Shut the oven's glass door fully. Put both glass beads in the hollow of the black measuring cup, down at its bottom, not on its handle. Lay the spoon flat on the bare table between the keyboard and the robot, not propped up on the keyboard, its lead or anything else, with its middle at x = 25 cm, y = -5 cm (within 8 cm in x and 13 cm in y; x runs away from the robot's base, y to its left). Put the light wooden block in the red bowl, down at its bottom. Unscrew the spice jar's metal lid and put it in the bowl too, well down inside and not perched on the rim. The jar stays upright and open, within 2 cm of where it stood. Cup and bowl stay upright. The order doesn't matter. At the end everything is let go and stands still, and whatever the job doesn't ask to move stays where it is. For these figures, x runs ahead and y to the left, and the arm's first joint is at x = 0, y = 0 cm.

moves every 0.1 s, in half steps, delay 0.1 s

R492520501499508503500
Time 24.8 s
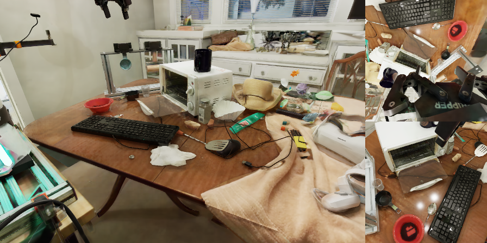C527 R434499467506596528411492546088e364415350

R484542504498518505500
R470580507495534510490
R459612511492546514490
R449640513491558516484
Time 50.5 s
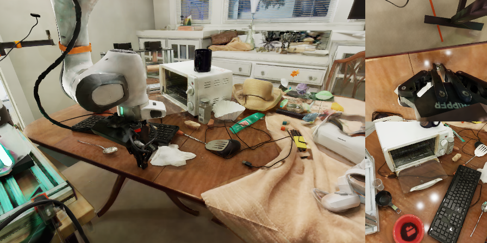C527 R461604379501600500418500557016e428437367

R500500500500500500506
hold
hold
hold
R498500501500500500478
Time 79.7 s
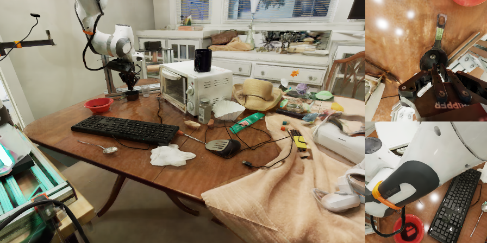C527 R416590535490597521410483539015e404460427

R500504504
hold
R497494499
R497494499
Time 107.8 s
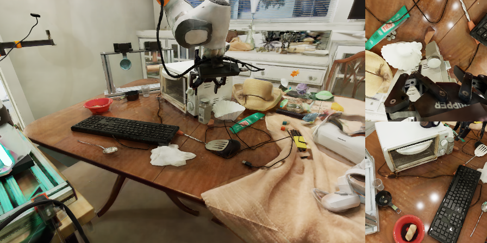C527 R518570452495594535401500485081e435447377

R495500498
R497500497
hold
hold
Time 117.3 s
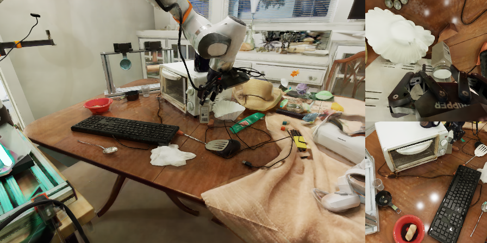C527 R520583460480593531417500445064e445466381

R478488470496578500500
R477488468496574500500
R479490467494570500500
R479490467494562500500
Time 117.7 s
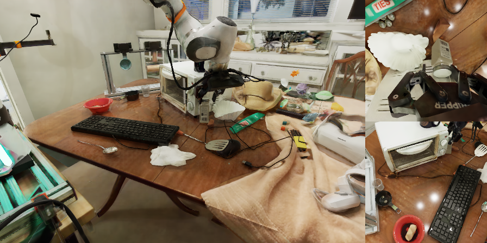C527 R520583460491593536403500476064e442460381

R483488470494554500500
R483488470496538500500
R487488471495526498500
R489488470495518498500
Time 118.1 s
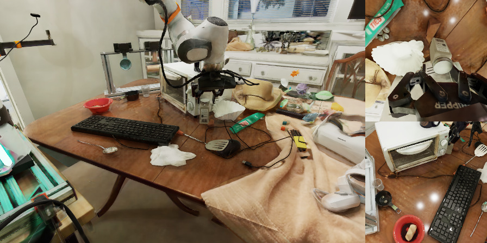C527 R519583460496593537400499494064e440457382

R489490470495514498500
R490490472497512497500
R490490474497510497500
R485494478496508500500
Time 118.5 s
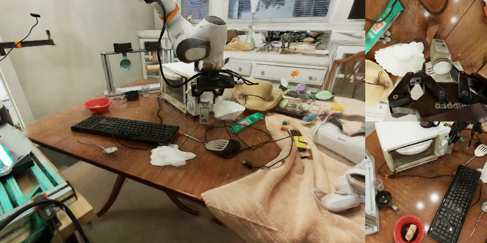C527 R520582458499593537400500498064e439455382

R481498484
R481504490
R488508496
R494508500
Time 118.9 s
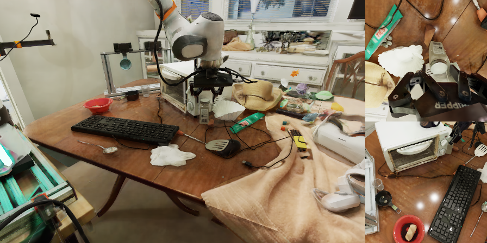C527 R518581456500594535400500500064e437452383

R501506502
R503504503
R506502504
R506502504
R506502504
R506502504
R506502504
R506502504
R506502504
R503504503
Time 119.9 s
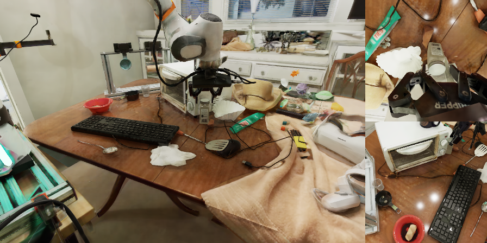C527 R518581456500594534400500500064e437452383

R503504503
R501506502
R501504502
hold
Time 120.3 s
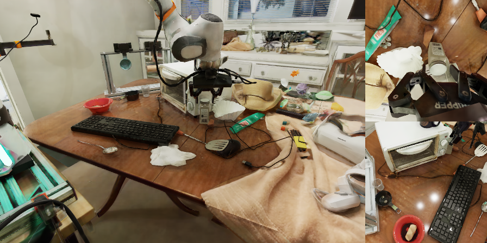C527 R518581456500594535400500500064e437453383

hold
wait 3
R496496500
R496492500
R497492499
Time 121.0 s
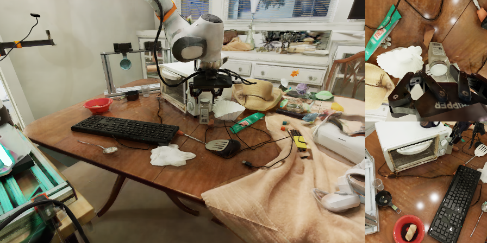C527 R518581456500594535400500500064e437453383

R497494497
R499494496500498500460
R497494497500498500460
R497494497500500500460
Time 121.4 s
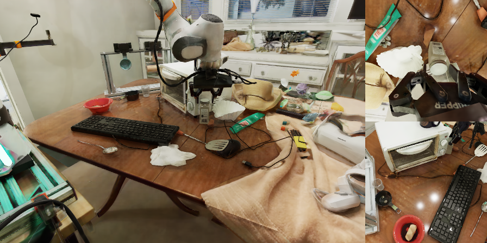C527 R518581456500594535400500499050e437453383

R499494496500500500460
R498496494500500500460
R498496494500500500460
R498496494500500500460
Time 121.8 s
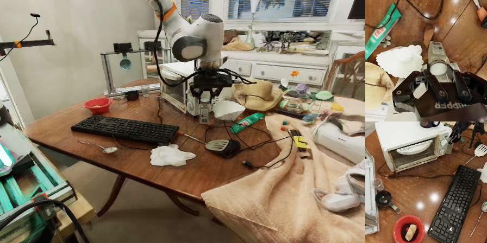C527 R518581457500594535400500499044e437453383

R498496494
R497496497
R497496497
R496496500
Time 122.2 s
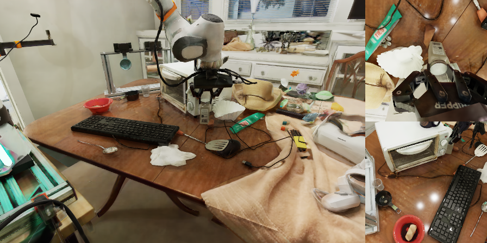C527 R519581456500594535400500499044e437453383

R496496500
R496496500
R497498499
hold
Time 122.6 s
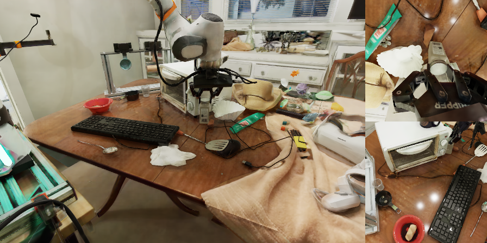C527 R518581456499594535400500499044e437453382

hold
R499504498
R499510498
R497516499
R499520498
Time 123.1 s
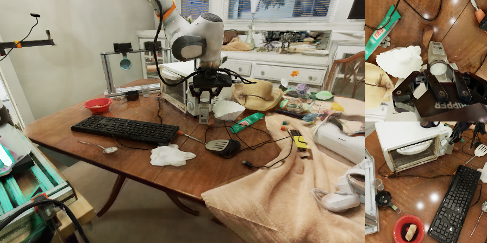C527 R517581456499594535400499499044e437452382

R503522501
R503524501
R503528501502486499490
R501532502502470499490
R503534501500458500490
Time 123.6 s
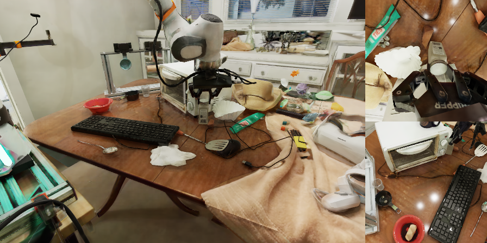C527 R517581455498594535400500494044e438453382

R507536502500452500490
R512540504501450502490
R514542508503450501490
R514544510503450501490
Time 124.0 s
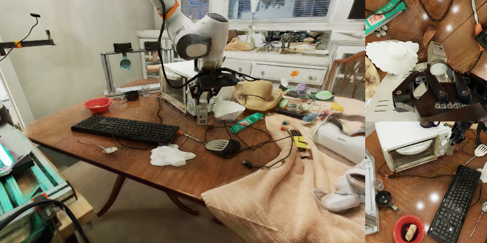C527 R515581454489594533405500469044e439454380

R514548510503450501490
R516552509501450502490
R516554509501448502490
R516556509501448502490
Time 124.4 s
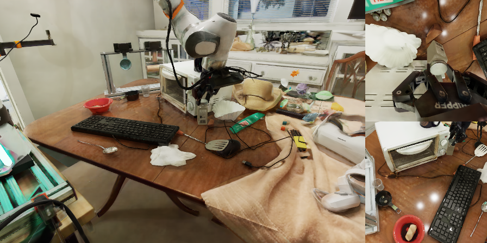C527 R515581454480594529417499445044e442459380

R516558509503450501490
R516560509503450501490
R516562509502450499490
R516564509500450500490
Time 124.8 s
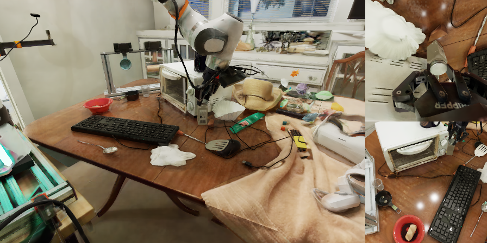C527 R515581454473593523434499425044e444464381

R516566509500450500490
R517566511500464500490
R517566511500480500490
R517568511499492498490
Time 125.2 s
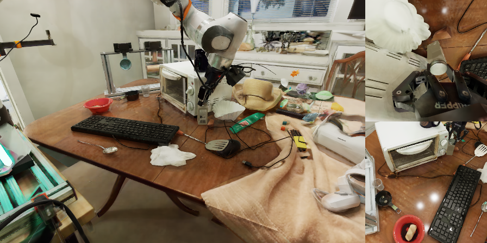C527 R515581454468593517450499414044e445468382

R515570512
R500500500500500500490
hold
hold
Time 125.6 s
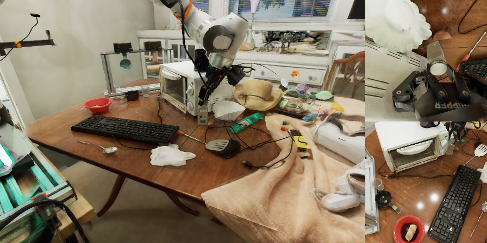C527 R515581454468593517451499413044e445469382

hold
R497506499
R497506499
R500506500
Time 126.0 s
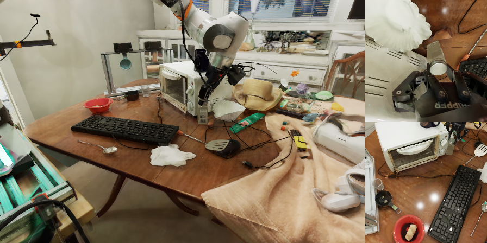C527 R515581454467593517451499413044e445469382

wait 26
R498496501
R498490501
R500490500499510498490
R500490500500522496490
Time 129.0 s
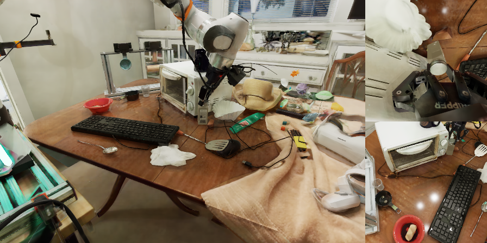C527 R516581454468593517450499413044e445469382

R498490501501536497490
R490490497500544500490
R484490491498552501490
R482490487498558501490
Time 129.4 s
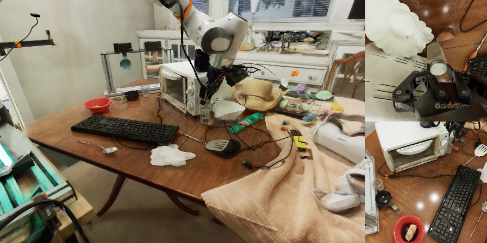C527 R519581457474593524433501425044e445467381

R480490486498562501490
R479490484499564503490
R479490484497560503490
R479490484497558503490
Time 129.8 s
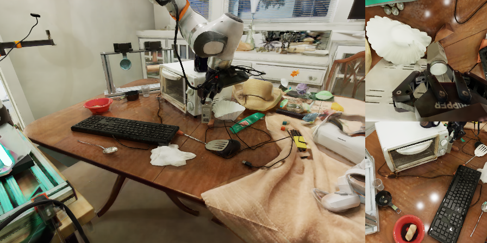C527 R520581458483593532413501450044e443462381

R480490486497550503490
R479490489496544501490
R478490487496528501490
R475490486496516501490
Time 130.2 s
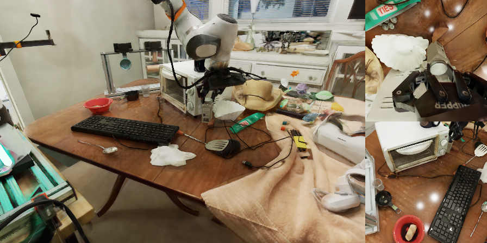C527 R521581458490593536404501472044e442459380

R475490486496508501490
R475490486
R476490488
R474490488
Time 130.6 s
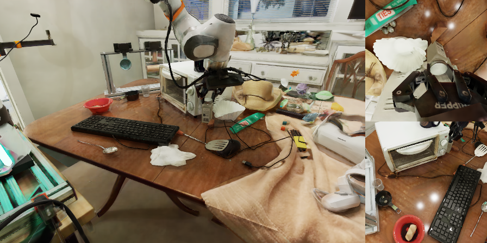C527 R521581458492593536403501475044e441458381

R477490489
R480490492
R490490495
R496492500
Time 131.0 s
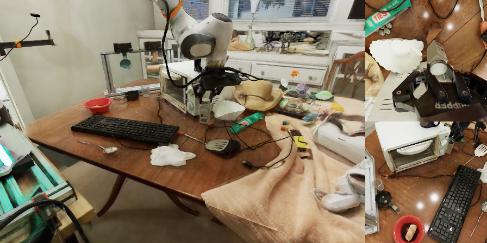C527 R518580456491594534403500475044e440456381

R501496502
R503500503
R503504503
R503504503
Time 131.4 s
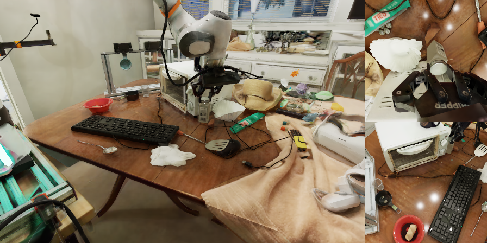C527 R518580456491594534403500475044e439454381

R503504503
R503504503
R503504503
R503504503
R503504503
R503504503
R503504503
R503504503
R503502503
R504500505
R504500505
R503498503
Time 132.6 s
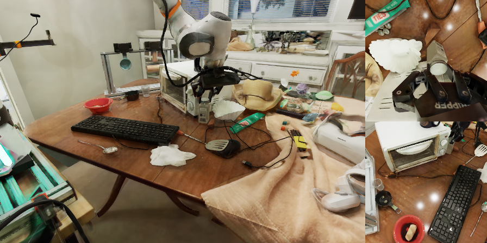C527 R518580456491594534403500475044e439455381

R503500503
hold
hold
hold
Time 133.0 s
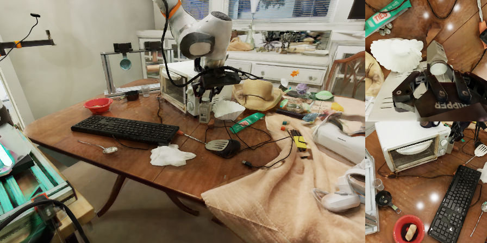C527 R518580456492594534403500476044e439455381

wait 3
R497492499
R497486499
R499486498500508500490
R500486496500518500490
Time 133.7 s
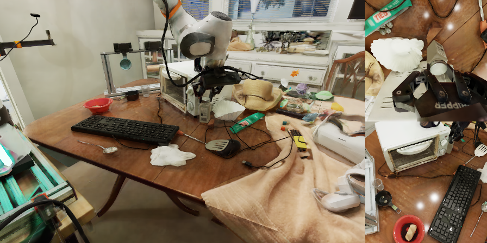C527 R519580457492593535403500476044e439455381

R500486494498534501490
R497488493498546501490
R492492490497550499490
R486494484496550500490
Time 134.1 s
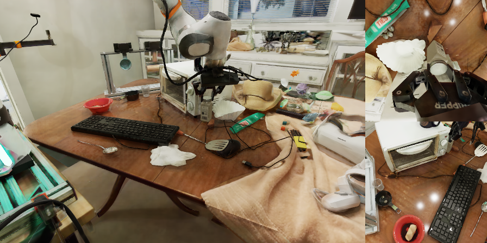C527 R521579459497593537400500494044e439455382

R484494480496542500490
R483496477494534500490
R485496476496524500490
R486500475496514500490
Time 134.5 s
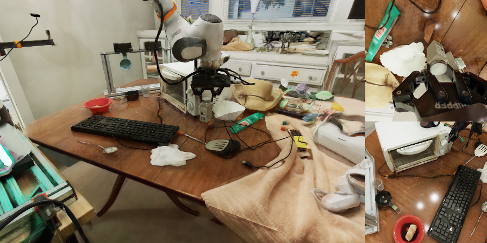C527 R520581459503593537400499510044e438454384

R487498477496508500490
R487498477496506500490
R487498477495506498490
R487498477495504498490
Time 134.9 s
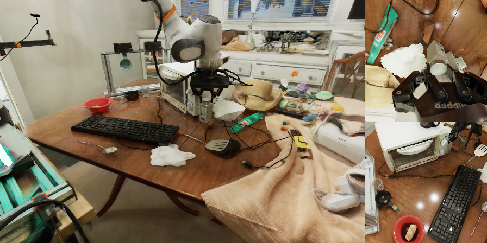C527 R521581459504593537401499513044e437454384

R485498476496504500490
R485498476494504500490
R485498478496504500490
R488498485
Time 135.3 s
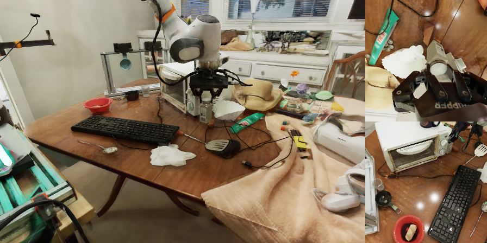C527 R520581457505593536401500515044e437453384

R491498493
R496498500
hold
R502498506
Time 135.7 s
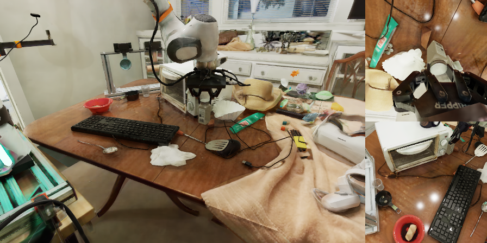C527 R518581456505594535401500515044e436451384

R504498505
R504498505
R504498505
R506498504
R506498504
R506498504
R503498503
R503498503
R503500503
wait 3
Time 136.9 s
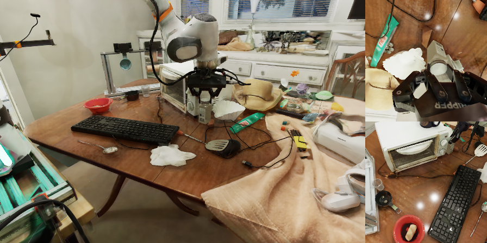C527 R519581456506594535401500515044e436451384

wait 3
R499506503
R499514503
R499520503
R501526502
R503526503
R503530503
R503532503500482500490
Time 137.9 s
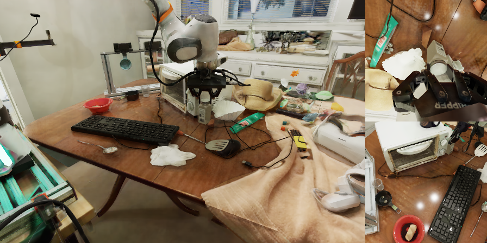C527 R519581456506594535401500515044e436452384

R503534503500466500490
R505536502498452501490
R504538499499444503490
R505542496499442503490
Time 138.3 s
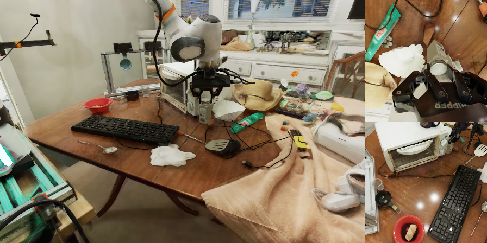C527 R519581458500594535400501498044e438454384

R507546495499440503490
R506546493500440500490
R506548493500440500490
R504548492500440500490
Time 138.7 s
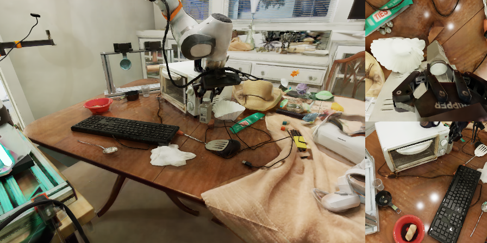C527 R519581458491594534404500473044e440457382

R503550490498440501490
R504550492498440501490
R505550492500440500490
R505552492500440500490
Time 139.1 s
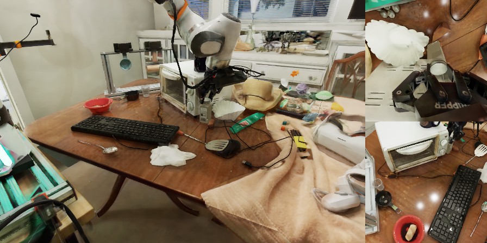C527 R519581458480594529418500443044e443463382

R505552490500440500490
R505554490500440500490
R505554490498440501490
R505556492498440501490
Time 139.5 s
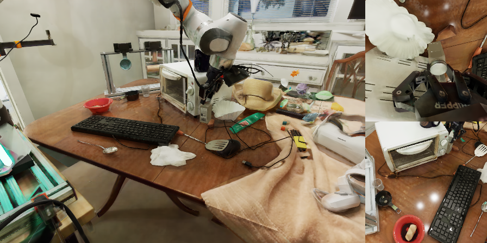C527 R519581458472593523437501422044e445469384

R505558492497440499490
R505556492497458499490
R506556493497474499490
R508558493499486498490
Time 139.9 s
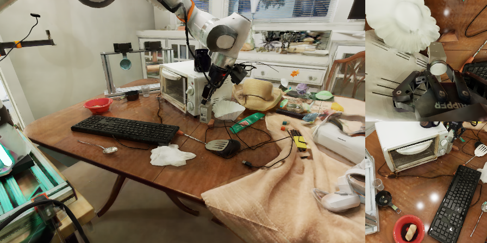C527 R519581458468593516456500410044e446474386

R505556492499492498490
R500500500500500500490
hold
hold
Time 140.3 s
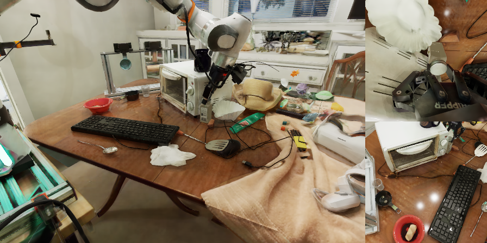C527 R519581459468593516457501410044e446476387

R500502496
R502504493
R504504492
R504504492
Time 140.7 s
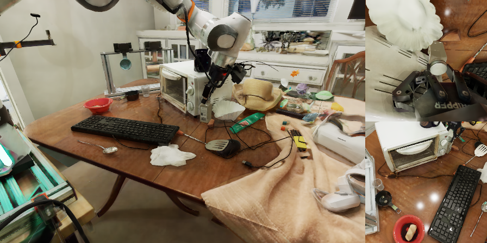C527 R519581459467593516457501410044e446476387

R502504493
R500504496
hold
hold
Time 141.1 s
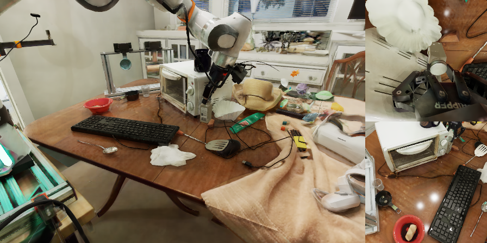C527 R519581458468593516457500410044e446476386

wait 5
R499496498
R499492498
R499484496
R499476496
R499466492
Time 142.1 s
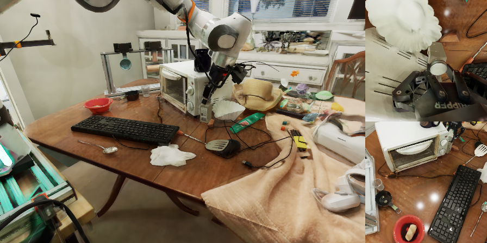C527 R519581458468593516457501410044e446475386

R500458489
R498460490
R495468491
R491476493
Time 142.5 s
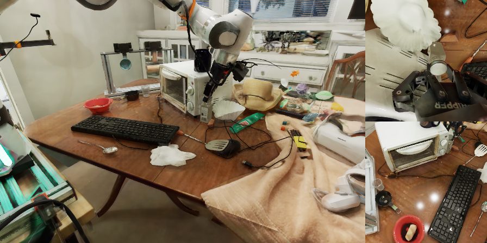C527 R520578458468593517456502410044e446475386

R489482493
R489484493
R489484493
R491486493
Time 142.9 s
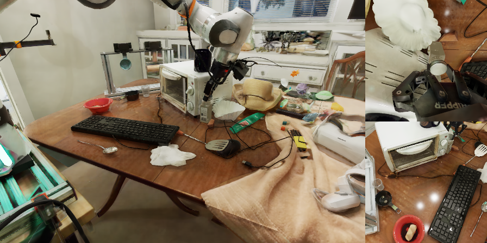C527 R520577458468593517457501410044e446474385

R493488494
R496494495
R499498496
hold
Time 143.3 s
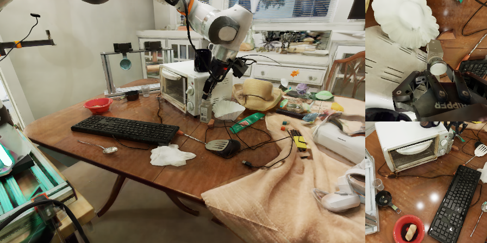C527 R519575457468593516457500410044e446472385

R500504500
hold
hold
R503500503
